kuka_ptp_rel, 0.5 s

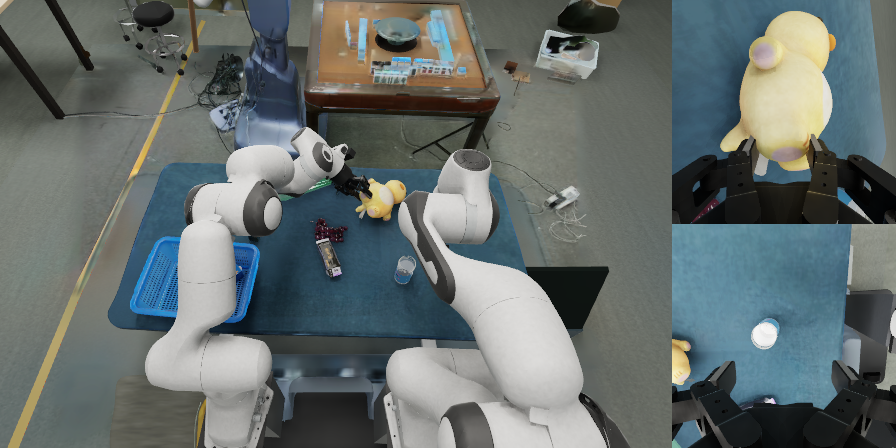R joints 1 -42 -1 -153 -1 114 45, 337 -251 318, 4 0 -100, -100 -1 -4, 85. L joints 1 46 -23 -89 -37 131 -16, 650 -85 113, -11 -68 -73, -29 -68 67, 42. Camera -186 -10 1157, 56 1 -83, 5 -100 2

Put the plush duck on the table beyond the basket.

L: PTP_REL {A1 -0.02, A2 0.09, A3 0.14, A4 0.18, A5 -0.27, A6 -0.32, A7 0.01}
L: GRIP(3.1)
